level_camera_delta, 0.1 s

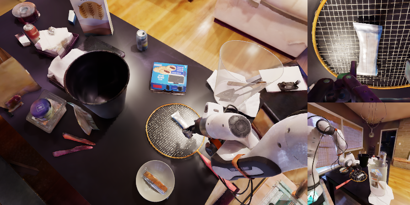R 171 861 318, -24 91 34, -80 1 -60, 62. Camera 959, 0 89 46, 100 0 0

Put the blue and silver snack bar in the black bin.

R496504517502498504499
